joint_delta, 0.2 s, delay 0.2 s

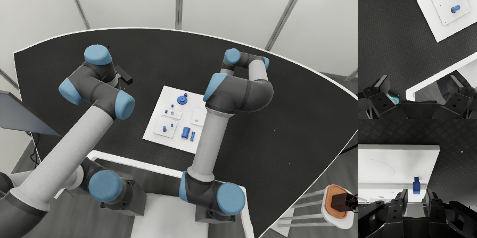R joints -192 -41 67 -61 -91 -1, 546 -233 50, -80 14 -58, -17 -98 0, 28. L joints -203 -116 117 -89 -90 17, 326 259 295, -3 2 -100, -64 -77 0, 85. Camera -124 -36 1061, 47 2 -88, 9 -100 2

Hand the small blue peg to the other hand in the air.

R500511508483500500490
